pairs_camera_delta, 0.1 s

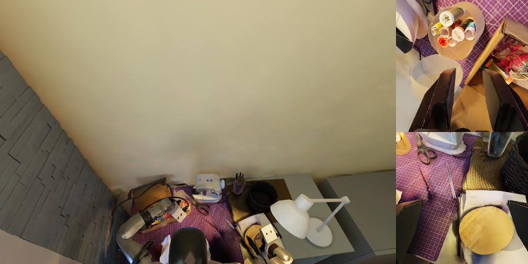R 258 449 840, -35 -12 93, 91 -29 31, 82. L -117 398 1010, 18 40 90, -68 71 -18, 26. Camera 1122, -3 -69 -72

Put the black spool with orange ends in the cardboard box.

R: position x=+0 y=+0 z=+0 rotation rx=+0.0 ry=+0.1 rz=+0.0 | L: position x=+10 y=-4 z=+10 rotation rx=+2.8 ry=-0.3 rz=+11.2
